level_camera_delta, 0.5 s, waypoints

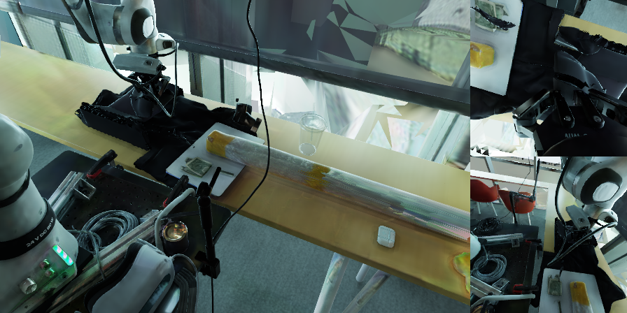R -269 599 940, -2 100 -3, -98 -1 20, 24. Camera 745, 0 67 74, 100 0 0

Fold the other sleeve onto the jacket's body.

R497445497500500500476
